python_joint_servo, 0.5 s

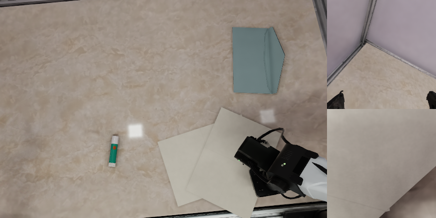R joints 48 88 42 -56 -1 42, 114 -272 14, -16 -16 -97, 11 -98 14, 0. L joints 0 60 43 -3 -11 -28, 366 427 259, 93 18 -33, 31 -87 38, 95. Camera 156 -6 752, 25 0 -97, -9 -100 -2
right.servo_j([0.837, 1.535, 0.725, -0.974, -0.015, 0.730])
right.gripper.move(0.000)
left.servo_j([-0.005, 1.045, 0.750, -0.047, -0.192, -0.494])
left.gripper.move(0.095)

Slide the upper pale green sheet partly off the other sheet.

right.servo_j([0.828, 1.672, 0.878, -0.883, -0.014, 0.721])
